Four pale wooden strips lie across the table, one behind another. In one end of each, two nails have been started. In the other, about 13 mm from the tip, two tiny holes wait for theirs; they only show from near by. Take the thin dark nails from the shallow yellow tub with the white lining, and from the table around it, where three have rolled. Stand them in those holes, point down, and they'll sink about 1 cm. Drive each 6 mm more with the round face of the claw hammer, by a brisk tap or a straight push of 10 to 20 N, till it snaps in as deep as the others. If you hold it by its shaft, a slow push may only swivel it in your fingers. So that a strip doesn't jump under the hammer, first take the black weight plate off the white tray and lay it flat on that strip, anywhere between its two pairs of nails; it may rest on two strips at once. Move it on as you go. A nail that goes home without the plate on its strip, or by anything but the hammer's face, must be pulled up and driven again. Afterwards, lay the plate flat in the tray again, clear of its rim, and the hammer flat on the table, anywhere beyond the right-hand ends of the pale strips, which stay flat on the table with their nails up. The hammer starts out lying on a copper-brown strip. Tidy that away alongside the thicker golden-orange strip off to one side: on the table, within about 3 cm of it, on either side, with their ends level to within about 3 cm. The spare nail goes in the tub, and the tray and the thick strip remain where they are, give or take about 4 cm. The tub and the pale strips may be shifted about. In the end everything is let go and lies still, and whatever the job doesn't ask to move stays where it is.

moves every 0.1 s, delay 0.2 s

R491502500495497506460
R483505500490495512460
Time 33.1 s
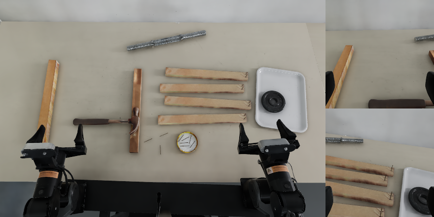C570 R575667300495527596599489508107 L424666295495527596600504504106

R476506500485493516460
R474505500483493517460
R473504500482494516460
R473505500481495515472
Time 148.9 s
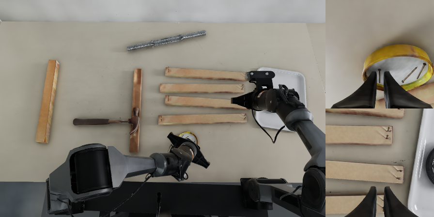C570 R577689326500593536600499501009 L528709291528588539422497562008

L500503502
L500503502
L500503502
L500503502
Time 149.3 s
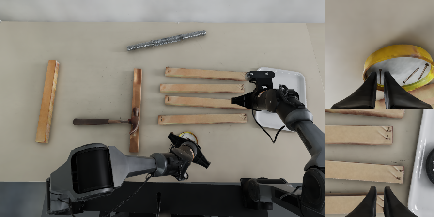C570 R577689326500593536600499501009 L528709291528587539422498562008

L500503501
L499503500
L499503500
L498502500
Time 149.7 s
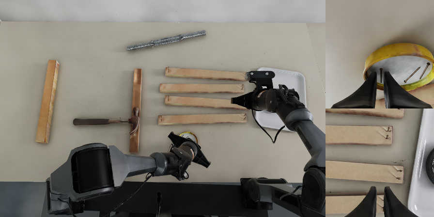C570 R577689326500593536600499501009 L529709291530587539422499563008

L498502499
L498502499
L498502499
L498502499
L498502499
L498502500
L498502500
L498502500500501500492
L499501499500501500492
L498502499
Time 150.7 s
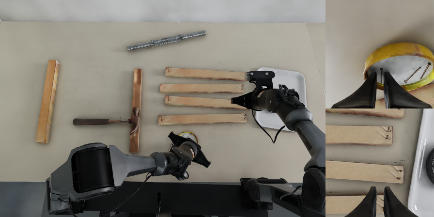C570 R577689326500593536600499501009 L529709291530587539422499563001

L497502500
L497502500
L497502500
L497501499
L497496499
L497490499
L497482500
L498475501
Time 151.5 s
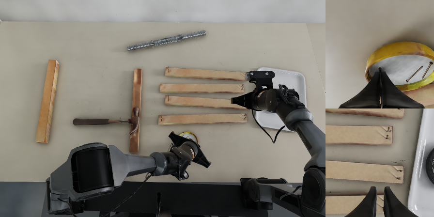C570 R577689326500593536600499501009 L529709291531587538423499564000

L500476502
L502480502
L505483503502499497500
L506484503502499497500
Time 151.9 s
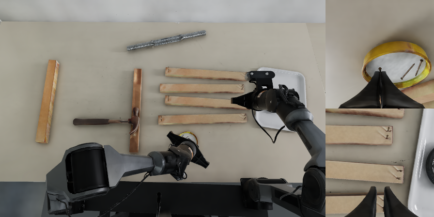C570 R577689326500593536600499501009 L527707290528589537423498564000

L506484503502499497500
L506484503502499497500
L506486502501499497500
L505491500
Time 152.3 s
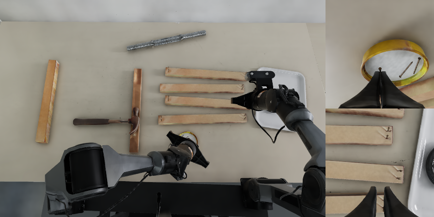C570 R577689326500593536600499501009 L527705291529588538423498563000

L503496499
hold
hold
hold
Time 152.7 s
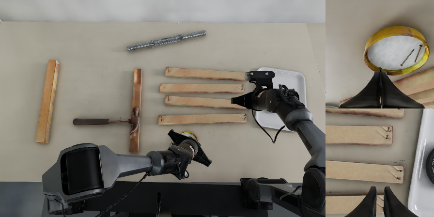C570 R577689326500593536600499501009 L529703291530587539422499563000

hold
hold
R488501494497506506500 L496494506498495494500
R476502487495511512500 L491487512496489489500
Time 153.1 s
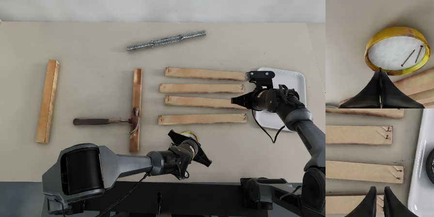C570 R577689326500593536600499501009 L529703291530587539422499563000

R472502485493513514500 L487483517493485484500
R474502486493511512500 L486483520492484482500
R477501487494509510500 L486485519492484482500
R479500488495508509500 L487486518491484482500
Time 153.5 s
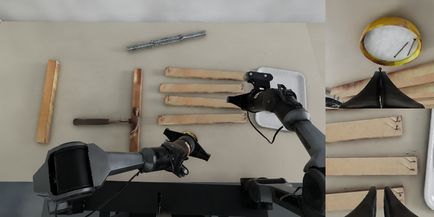C570 R570690323493595531599511489009 L525697296537585539415514550000

R479500489495508509500 L487487517490484483500
R480501489494508509500 L487488517490484483500
R480501488493508509500 L487489517489484483500
R480502488493507508500 L486490517489484483500
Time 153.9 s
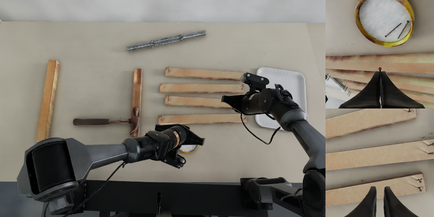C570 R564690320487596526596519478009 L521692302545580540411535530000

R480503488492507508500 L486491516488484483500
R480503488492507507500 L486492516488484483500
R480504488491507507500 L486493516487485483500
R480504489491508507500 L487494516487485483500
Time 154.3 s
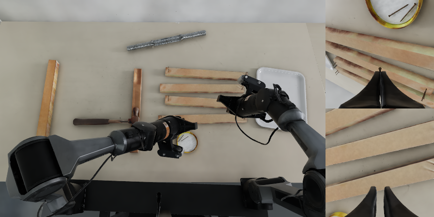C570 R559691317481596521592525469009 L517688308552576540416553508000

R481504489490507507500 L487495516486485483500
R481504489490507507500 L487496515485484483500
R481504489490507507500 L487497515484484483500
R481505489490507506500 L487497515484486484500
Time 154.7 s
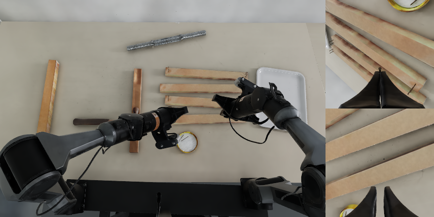C570 R553692315476596514586528458009 L512686315558571540427567485000

R481505488490507506500 L486498515483487484500
R481505488489507505500 L486500514482487485500
R481505488489506505500 L486503513481487485500
R482504488489506505500 L487505512481487486500
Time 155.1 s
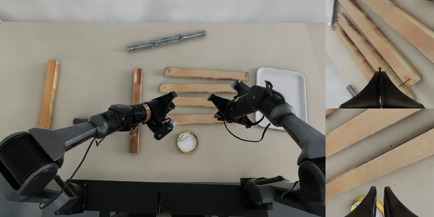C570 R548693312471595507581529448009 L507684322563567540444575463000

R482505488489506505500 L487507512480487486500
R482505488488506505500 L487508513480488486500
R482505488488506504500 L488509514479488486500
R482505488488506504500 L489508515479488486500
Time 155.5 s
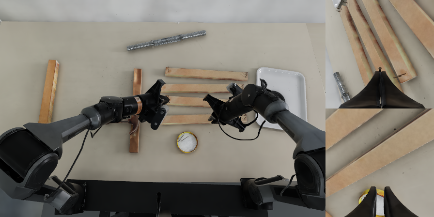C570 R543695310466594499575526440009 L502684327566564538464572441000

R483505488488506503500 L489508515479489486500
R483505488487506503500 L489508514479489486500
R483505488487506503500 L489510514478490486500
R483505488487506503500 L489511514478490486500
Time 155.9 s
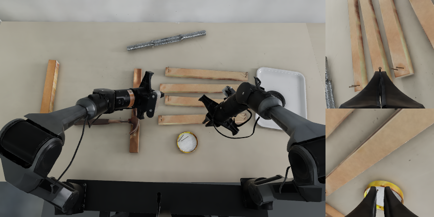C570 R538697307463592491570521431009 L498687333570562535484562423000

R483505487487506503500 L489512514477491486500
R483505487487506502500 L489512513477491486500
R483505487487506502500 L489513513476491486500
R483505487487506502500 L489514512476492487500
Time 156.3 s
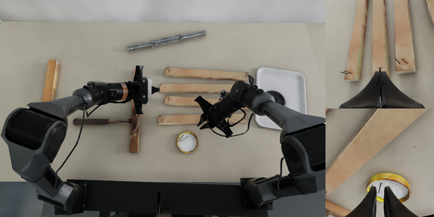C570 R533699305459589482564514424009 L494690339574559531502544410000

R484506487488505502500 L489515511477493487500
R485507488490504502500 L490514509479494489500
R487507489492502501500 L492512507482496490500
R489506490493502501500 L495510505486497492500
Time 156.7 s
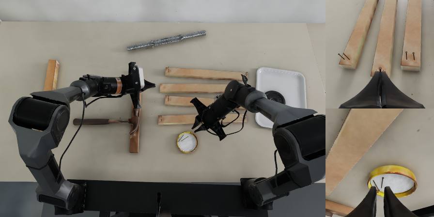C570 R529701302456586475558506419009 L490694344579556526517521404000

R491504491494501500500 L498509502489499494500
R492503492495501500500 L499509501491499495500
R493503493496501500500 L499509501491499495500
R493503492496501501500 L499509501491499495500
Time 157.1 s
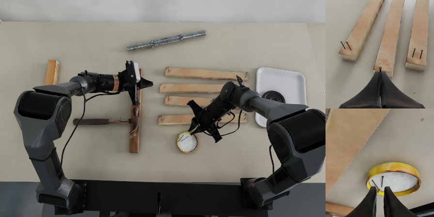C570 R526703301455585472557502418009 L489697347581554523521509403000

R493503493496501501500 L499509501491499495500
R495503494496501500500 L499507500493500496500
R496502494497500500500 L499504498495501497500
R497500495 L499502496497501498500
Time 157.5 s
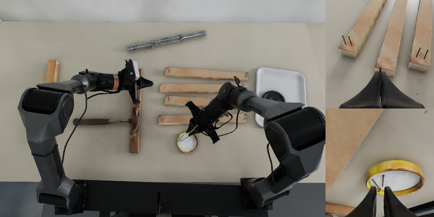C570 R525704300454584470555500417009 L489700349582553521524502403000

R498500495 L500502496498501498500
R498500496 L500502496498501498500
R498500496 L500502496498501498500
R498500496 L499502496
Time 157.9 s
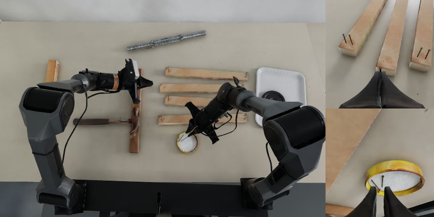C570 R524704300454584469555500417009 L489700349583552521524501403000

R499500497 L499501497
R500499497 L499501498
R500500498 L500502498
R500500498 L500502498
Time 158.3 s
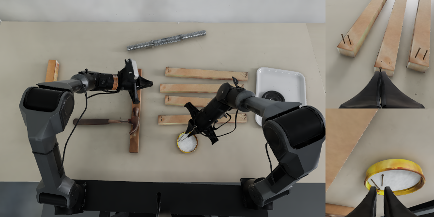C570 R524704299455583469556499417009 L489700348584551520523500403000

L500502498
hold
hold
hold
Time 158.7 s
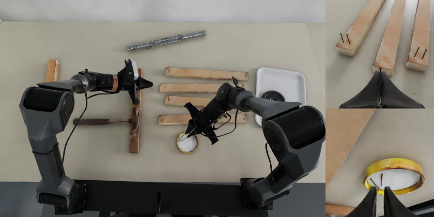C570 R524704299454583468556499417009 L489700348584551519523499403000

hold
R498503497 L508501502
R496505496 L515502503
R496505496 L514502504
R497507497 L515500507
R497508498 L513499509
R497508498 L512499510
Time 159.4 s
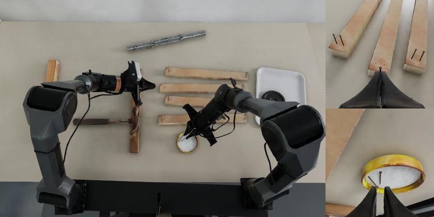C570 R522705297454583467556498417009 L492702347584552518522498402000

R498508499 L511499509
R500508500 L511499508
R501508501 L510499508
R501509501 L510499508
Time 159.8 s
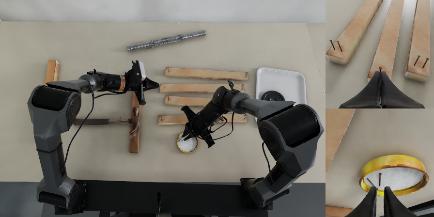C570 R521707296454583467555498417009 L495702348584552518522498402000

R501510501 L509499508
R501508501 L507499508
R502505501 L504498507
R502504501 L502498507
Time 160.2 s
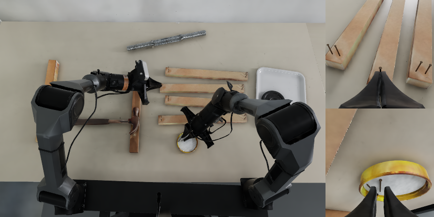C570 R521709296454583467555498417009 L498703348584552518522498402000

R502503501 L502497506
R502503501 L502497506
R502503501 L502497506
R502502501 L501498505
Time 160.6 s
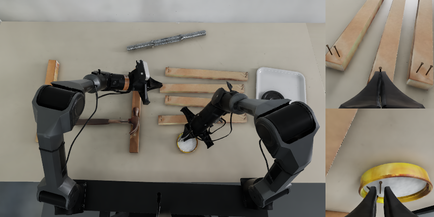C570 R521709296454583467555498417009 L498703349584552518522499402000

L501498503
L501499502
hold
hold
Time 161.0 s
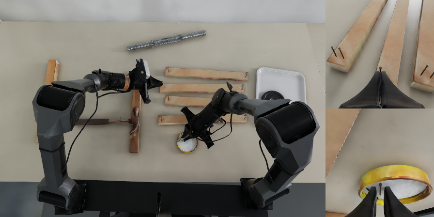C570 R521709297454583468555498417009 L498702350583552520523499403000

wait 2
L501500499
hold
L501502499
L501503500
L500504499
L500505499
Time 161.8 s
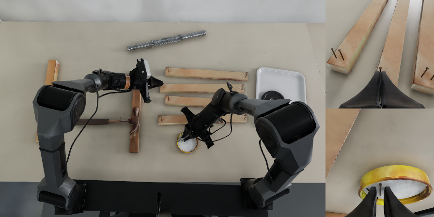C570 R521709297454583468555498417009 L499702350583552520524499403000

L500505500
L500505499
L500505499
L500504499
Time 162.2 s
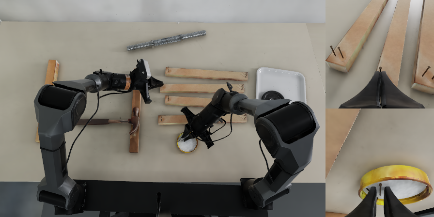C570 R521709297454583468555498417009 L499704350583552520524498403000

L500503499
L500503499
hold
hold
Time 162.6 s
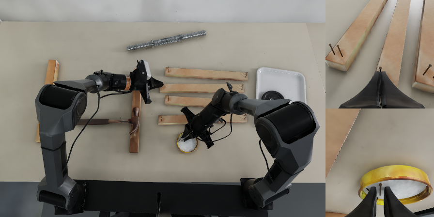C570 R521709297454583468555498417009 L499704350583552520524498403000

hold
hold
hold
R500500500500501500492 L500500500499500500514
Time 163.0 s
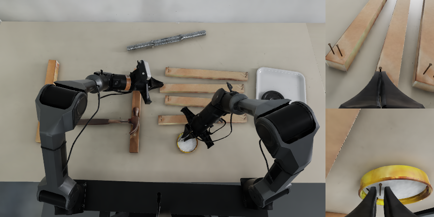C570 R521709297454583468555498417009 L499705350583552520524499403000

R500500500500501500492 L500500500499500500509
L500500500499500500505
hold
hold
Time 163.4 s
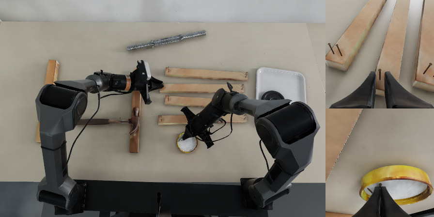C570 R521709297454583469555499416000 L499705350583552520524499403009

hold
hold
L499499499
L499498499
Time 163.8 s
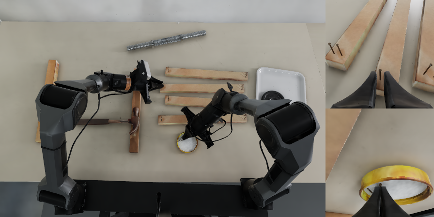C570 R521709297454583469555499416000 L499705350583552520524498403009

R500494499 L496493499
R500489499 L494488499
R499481500 L492480498
R498474501 L490475498
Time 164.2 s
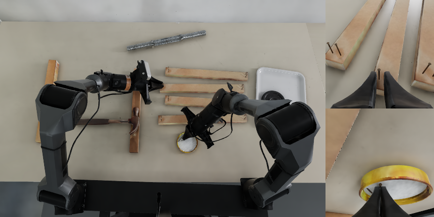C570 R522709296455583469554498416000 L499704350583552519523498403009

R497477500 L492481497
R496483501 L495489497
R495489503 L497495496
R494490504 L498497496
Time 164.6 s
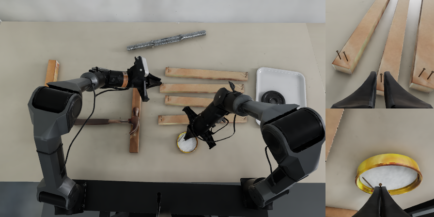C570 R523705295456584469554497416000 L497699350583552520523499403009

R494490504 L498497497
R496492504 L498496497
R498495502 L498497498
R499498501 L499498499
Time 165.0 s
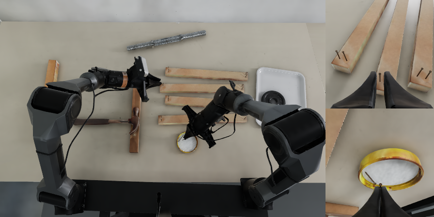C570 R521703296455583469555498416000 L496698349583552519523498403009

hold
hold
hold
hold
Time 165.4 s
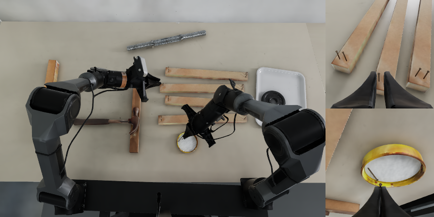C570 R521703297454583469555499416000 L496698349583552519523498403009

R500495503507496499500 L493495491504496506523
R499489506514491499500 L486490482507491511523
R499485510520489499500 L484490483509490513512
R498485512523488498500 L487493487509492512500
R498485514524488498500 L488495490507493511500
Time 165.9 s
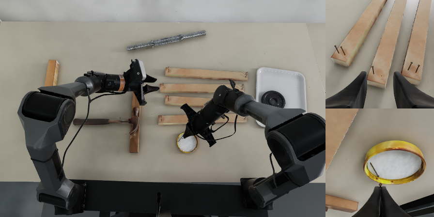C570 R521699297457586474561507421000 L492695344577557527529505404031

R499486514524487498500 L488496490506493510500
R500486514523488498500 L488497489506494510500
R500486514524487498500 L488497489507495511500
R499487514524487498500 L488497489507495511500
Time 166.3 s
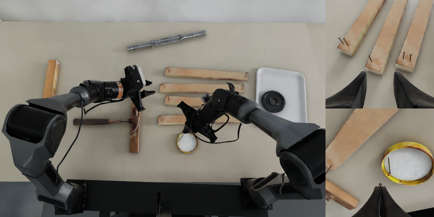C570 R520694301460591490572524434000 L489692339569563535534515407031

R499487514524487498500 L488497489506495511500
R500488514523487498500 L487498488506495511500
R500488514523487498500 L487499487506496511500
R499488514524487498500 L486499487506496512500
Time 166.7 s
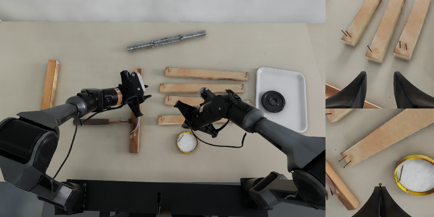C570 R519688305462592507580537453000 L485690335560568543535525410031

R498488515524487497500 L486499487505496512500
R498488516524486497500 L486499486504496512500
R498488517524486497500 L485500486504497513500
R497489517524486497500 L485501485504497513500
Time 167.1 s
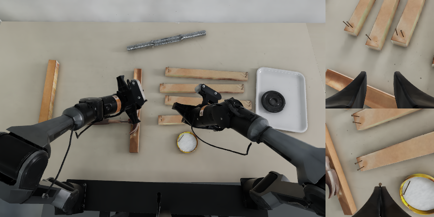C570 R518684309462589524587543475000 L481689330550571549534535413031

R496489517524486497500 L484501485504497513500
R496490518524485496500 L484502484503498513500
R496490518524485496500 L484503484502498513500
R495492519523484495500 L484503484502499513500
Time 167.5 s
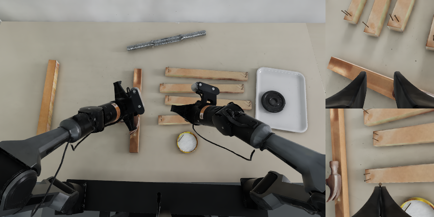C570 R518681314461583539590543499000 L477688324540575553530543415031

R494493519523484495500 L484503484502499514500
R493495519522483495500 L483504484501499514500
R493499519522483495500 L483505484500499514500
R493504519520482494500 L483506484499499514500
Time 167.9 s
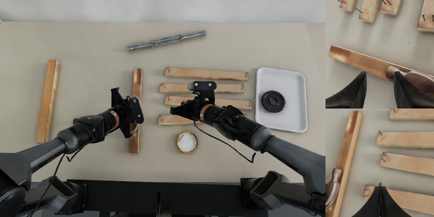C570 R517678320457574551590535525000 L473689319530578555524549416031

R494507520520482493500 L484506483499500514500
R494511521519481493500 L484506483498500514500
R494513522518480493500 L484506484498500514500
R493519523516479494500 L485507484497500513500
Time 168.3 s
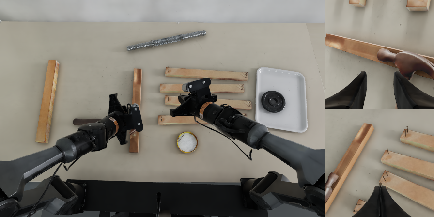C570 R515679326452566557585521548000 L469690313520582554516552416031

R492523523514477494500 L485507484497500513500
R491528522511477496500 L486509488497501512500
R490526521509477498500 L488511492497500511500
R490520517508481501500 L491510495498500509500
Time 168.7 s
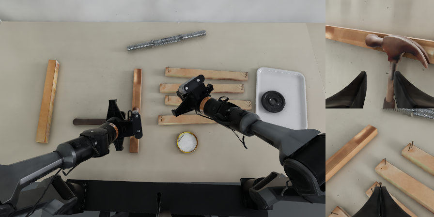C570 R514687334444563554573506568000 L465691309510585552509551415031

R490516513506485502500 L493511496498500507500
R491514510504489503500 L493510497498500506500
R492512509503491503500 L493509498498500506500
R493510507502492502500 L494508498499500506500
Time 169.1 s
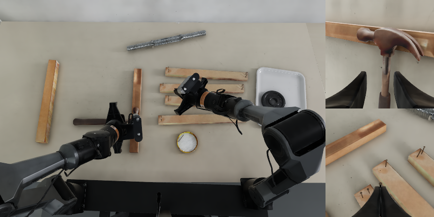C570 R512695339436561547561502579000 L464693307507586550507550414031

R494507506502493502500 L494507499499500506500
R494506505502494502500 L494506499499500505500
R495506505501495503500 L494506499499500505500
R495506505501496503500 L494506499499500505500
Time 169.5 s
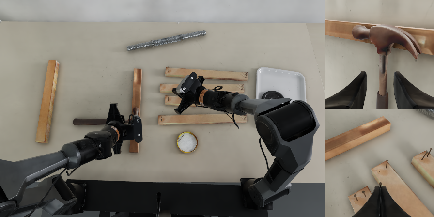C570 R510698340433560543555501584000 L463694307505587550505550413031

R496506505501496503500 L494506499499500505500
R496503503502496503500 L495505499499500505500
R497501501502497503500 L495505499499500504500
R497499501501498502500 L495504499499500504500
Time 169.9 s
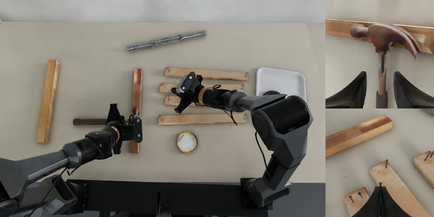C570 R510701342431560541553501585000 L463695307504587549504549413031

R498498501 L496504499499500504500
R498499501 L497503499500500503500
L498501500
hold
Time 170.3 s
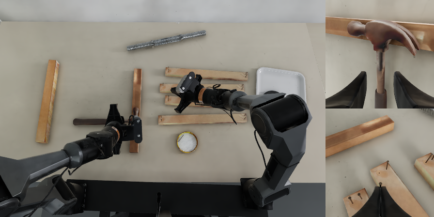C570 R509701342431559541551500586000 L462696307501587549503549413031

hold
hold
hold
hold
